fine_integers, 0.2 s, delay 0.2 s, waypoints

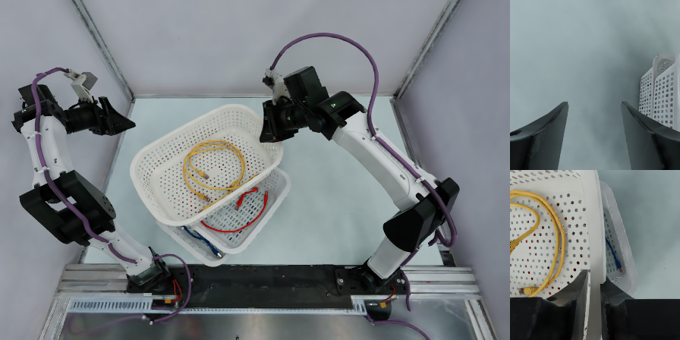R 327 2 275, 41 63 -66, 56 -74 -36, 11. L 402 417 252, 71 -55 -45, -43 -84 33, 58. Camera -123 15 854, 51 2 -86, 1 -100 -2
32710,235,27452,-23726,-5994,-8063,1136,40225,41672,25215,22805,-3139,12352,5791

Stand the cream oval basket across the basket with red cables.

31864,-78,27174,-23840,-6204,-7832,5068,40128,41668,25128,22801,-3151,12344,5823
